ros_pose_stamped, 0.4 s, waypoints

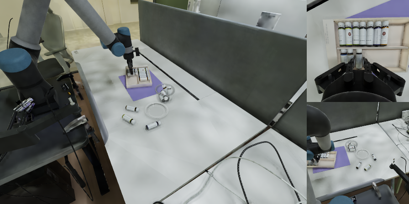R 573 110 41, 7 -3 -100, -38 -93 0, 27. Camera 218 -810 583, 38 64 -66, 86 -51 0
pose: {position: {x: 0.5732, y: 0.1102, z: 0.0411}, orientation: {x: 0.981, y: -0.191, z: 0.035, w: 0.006}}
gripper: {position: 0.0270}

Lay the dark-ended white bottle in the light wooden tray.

pose: {position: {x: 0.5686, y: 0.1037, z: 0.0697}, orientation: {x: 0.981, y: -0.190, z: 0.034, w: 0.006}}
gripper: {position: 0.0417}
